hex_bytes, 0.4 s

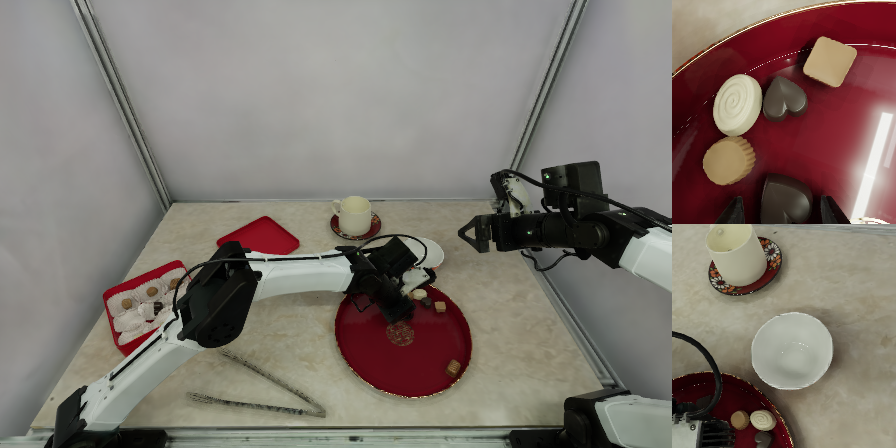R 293 429 489, -37 62 69, 92 17 34, 90. L 157 647 459, 51 83 21, 39 0 -92, 41. Camera 666, 0 64 77, 100 1 0

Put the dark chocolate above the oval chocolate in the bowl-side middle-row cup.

8008008008008008000008028088017EB7F7804A96
